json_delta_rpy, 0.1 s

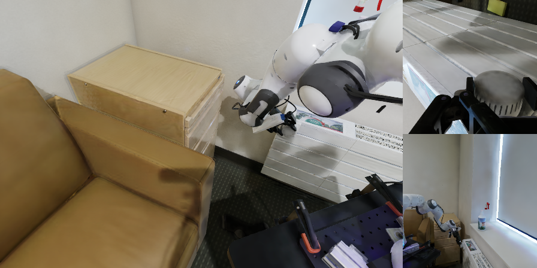R 589 -207 -161, -33 -69 -65, 46 48 -75, 62. Camera 59 421 483, 67 -26 -70, -32 -95 5

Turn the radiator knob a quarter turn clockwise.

{"arm": {"position": {"x": 0.5, "y": 0.8, "z": 0.5}, "rotation": {"roll": 1.4, "pitch": -1.3, "yaw": 0.0}, "grip": 0.24}}
